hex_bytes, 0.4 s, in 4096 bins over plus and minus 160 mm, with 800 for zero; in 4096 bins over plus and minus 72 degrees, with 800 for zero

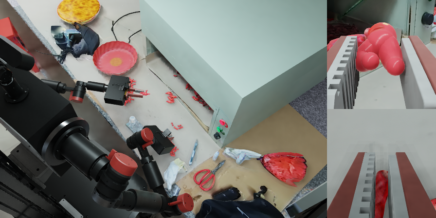R 37 1217 608, 54 72 44, 64 -1 -77, 5. L -105 1092 779, 99 2 -17, -17 0 -99, 18. Camera 1248, 0 84 54, 100 0 0

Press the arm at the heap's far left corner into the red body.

8EC6BD6F592B7DB6B4FF9800800800800800800D1F
